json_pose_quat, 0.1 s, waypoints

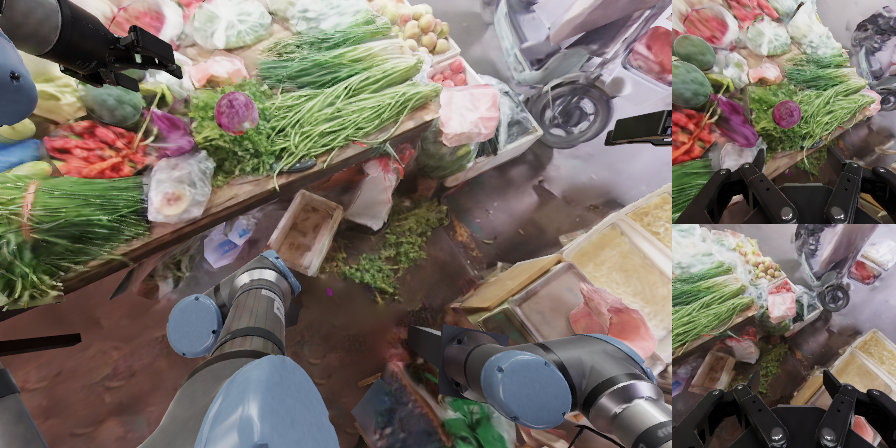R 374 -364 401, 44 -1 -90, -1 -100 1, 88. L 403 391 402, 39 -7 -92, 23 -96 18, 87. Camera 89 5 766, 27 11 -96, 16 -98 -6
{"right": {"position": [0.374, -0.364, 0.401], "rotation": [0.004, 0.974, -0.002, 0.225], "gripper": 0.088}, "left": {"position": [0.403, 0.391, 0.402], "rotation": [0.065, 0.970, 0.130, 0.195], "gripper": 0.087}}

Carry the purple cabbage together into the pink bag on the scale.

{"left": {"position": [0.467, 0.433, 0.332], "rotation": [0.149, 0.913, 0.375, 0.049]}}
